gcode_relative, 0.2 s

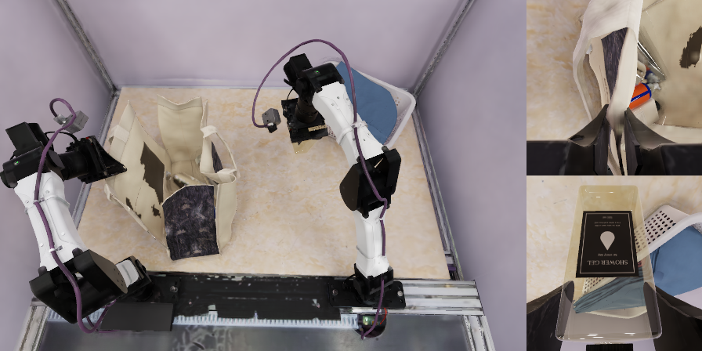R 427 -162 203, 22 4 -98, 94 24 22, 73. L 254 339 252, 67 -38 -64, -3 -88 48, 12. Camera -159 -41 965, 48 2 -88, 2 -100 -1

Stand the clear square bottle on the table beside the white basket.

T1 G91 G1 X1.6 Y-0.2 Z-3.3 A-0.4 B0.3 C0.3 S32.3
T2 G91 G1 X0.0 Y0.0 Z0.0 A0.0 B0.0 C0.0 S0.0
